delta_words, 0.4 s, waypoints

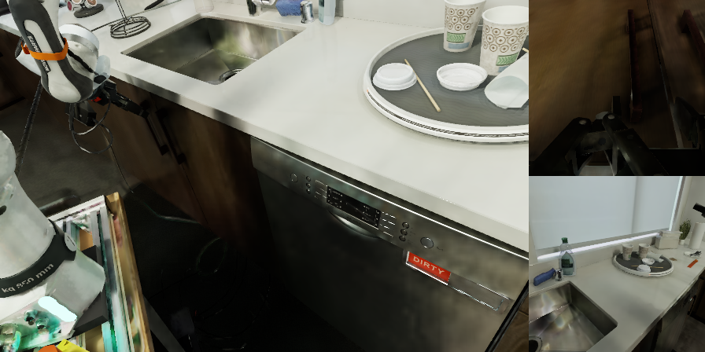R -475 519 928, 35 85 39, -74 0 67, 51. Camera 1207, -12 67 73, 98 17 0

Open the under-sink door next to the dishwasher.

R right 15 down 16 away 15 tipaway 1 tipright 2 close 1
